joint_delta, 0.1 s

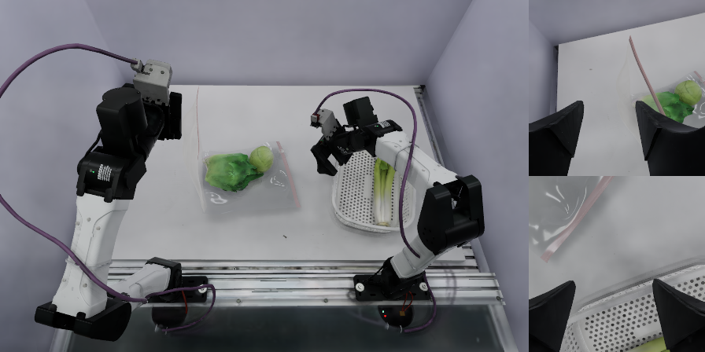R joints 18 92 71 -38 -23 -30, 343 -140 140, 33 51 -79, 82 -57 -3, 81. L joints -14 59 86 -45 -9 6, 296 264 412, 95 -8 -30, -12 -98 -14, 55. Camera -196 51 972, 50 -1 -86, -1 -100 0

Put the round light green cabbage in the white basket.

R530608625441423381501 L500500500500500500501
